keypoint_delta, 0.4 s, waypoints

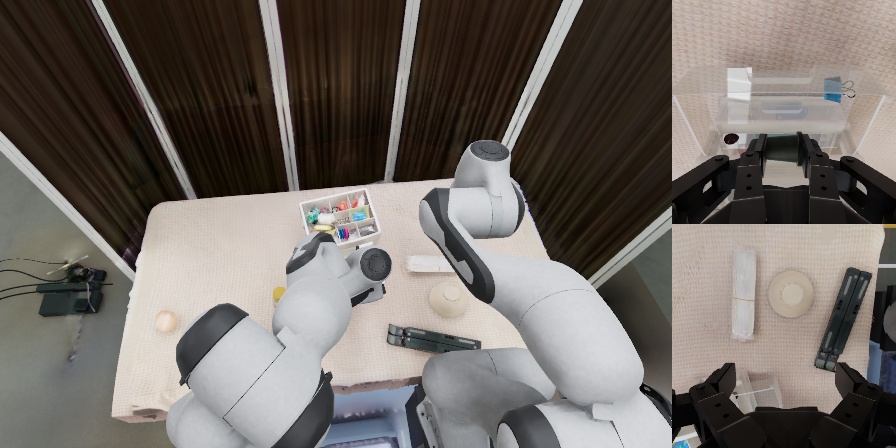R 261 860 515, -2 100 0, 6 0 -100, 85. L 20 1022 531, -13 89 43, -97 -2 -26, 28. Camera 1182, -2 83 56, 100 3 0

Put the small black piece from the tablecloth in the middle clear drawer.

L500503503531502507477500493
